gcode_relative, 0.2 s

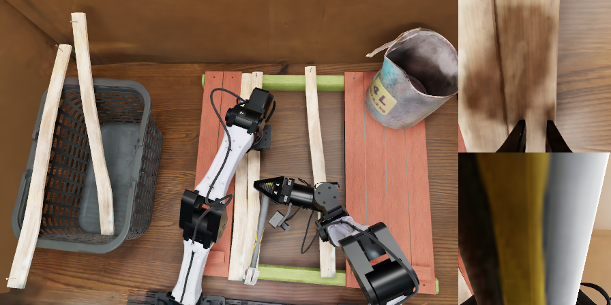R 329 60 149, 24 97 -2, -3 3 100, 36. L 470 80 66, 8 0 -100, -3 -100 0, 13. Camera 156 7 1128, 26 13 -96, 4 -99 -13

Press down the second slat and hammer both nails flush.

T1 G91 G1 X0.2 Y0.1 Z-0.4 A5.0 B21.1 C0.9 S0.0
T2 G91 G1 X0.0 Y0.2 Z0.0 A0.0 B0.0 C0.0 S12.3
